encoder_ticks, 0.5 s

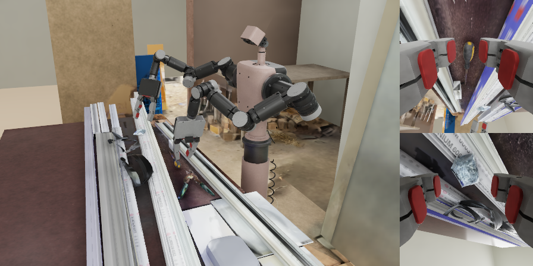R joints -31 52 -101 59 55 -98 -48, 531 -567 144, 35 31 -88, -66 75 0, 94. L joints -142 -113 139 -68 -38 93 -154, 434 -5 94, 5 -40 -91, 100 -2 6, 46. Camera 946 1678 866, -32 -88 -34, -94 34 0
1690,2639,894,2718,2676,928,1500,94,429,758,3633,1273,1618,3111,292,46

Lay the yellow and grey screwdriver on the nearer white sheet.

1688,2639,895,2717,2677,928,1499,94,497,757,3643,1274,1652,3020,304,44
